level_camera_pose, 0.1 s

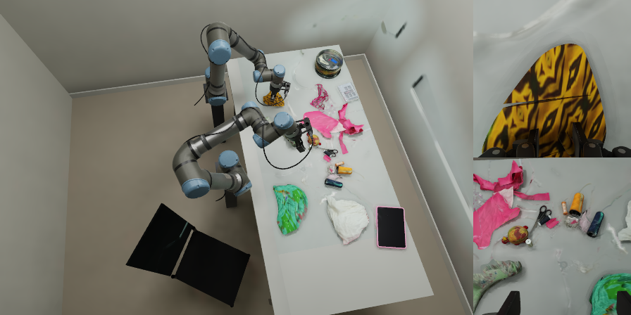R 333 1432 698, 46 88 9, 18 1 -98, 88. L 255 1828 1226, 0 100 0, -25 0 -97, 34. Camera 1866, 0 92 39, 100 0 0
R583858425546588509518501402088 L564957556500600500475500403034

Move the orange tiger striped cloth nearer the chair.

L564960556499600500475500403006
